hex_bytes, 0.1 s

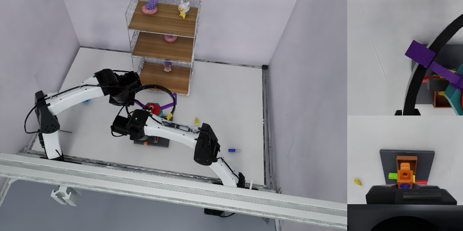R -105 1023 560, 9 89 45, -99 4 12, 22. L -196 975 693, 6 92 38, 99 -2 -13, 9. Camera 1202, 1 84 54, 100 -1 0

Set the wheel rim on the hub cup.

8067FF801800800800FFF8047FB7FF800800800FFF
